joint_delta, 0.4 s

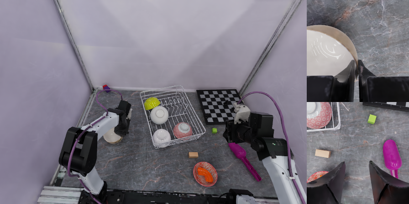R joints -1 55 60 -48 -9 -10, 262 -286 235, 72 15 -68, 22 -98 1, 40. L joints -13 97 65 -41 -8 -7, 323 249 65, 29 6 -95, -8 -99 -9, 4. Camera -120 47 885, 65 3 -76, 5 -100 0

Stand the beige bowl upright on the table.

R499496500493501514501 L496509488526489557496
